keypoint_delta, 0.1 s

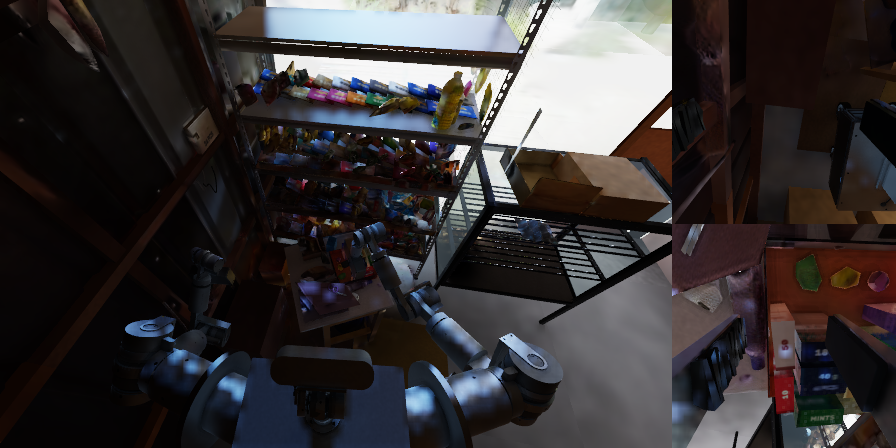R 79 1150 629, -4 99 10, -29 -10 95, 48. L -529 1173 550, -1 100 3, 100 1 -6, 96. Camera 1290, 0 79 62, 100 0 0

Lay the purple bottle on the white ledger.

R504503498499500504501501495
